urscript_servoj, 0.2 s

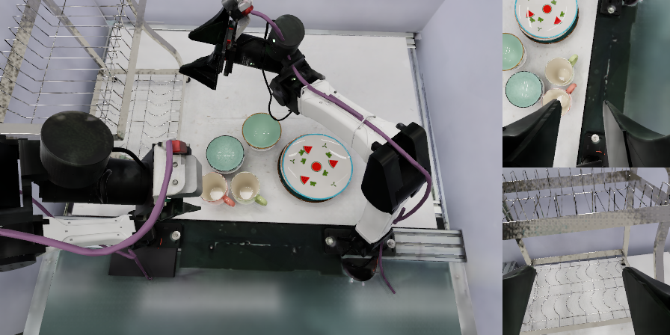R joints 39 109 90 34 -44 15, 349 137 370, 10 98 18, 99 -8 -9, 88. L joints -70 63 105 -78 10 7, 49 93 399, 10 -80 -59, -99 -13 0, 44. Camera -38 -2 827, 30 1 -95, 4 -100 0
servoj([0.6816, 1.9096, 1.5702, 0.5849, -0.7725, 0.2651]) # right
rq_move(10) # right
servoj([-1.2244, 1.1054, 1.8296, -1.3685, 0.1826, 0.1295]) # left
rq_move(131) # left

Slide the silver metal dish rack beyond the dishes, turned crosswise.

servoj([0.7206, 2.0254, 1.7536, 0.6290, -0.8342, 0.2932]) # right
rq_move(12) # right
servoj([-1.2247, 1.0960, 1.8191, -1.3563, 0.1862, 0.1297]) # left
